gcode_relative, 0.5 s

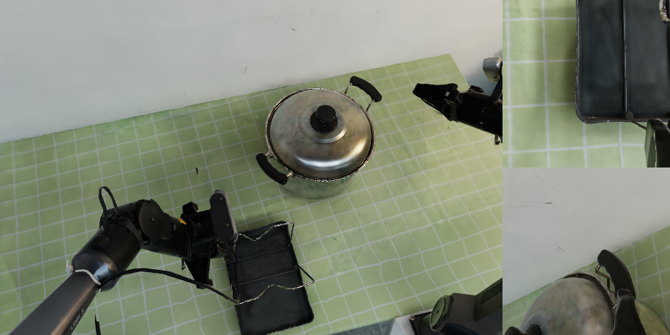R 412 -397 192, 80 49 -34, 8 -65 -75, 41. L 221 61 122, -4 -45 -89, -100 1 5, 3. Camera 22 52 831, 44 -11 -89, -24 -97 0

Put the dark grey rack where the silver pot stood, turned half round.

T1 G91 G1 X0.0 Y0.0 Z0.0 A0.0 B0.0 C0.0 S41.6
T2 G91 G1 X4.3 Y12.8 Z-0.2 A0.4 B-0.2 C3.5 S0.0
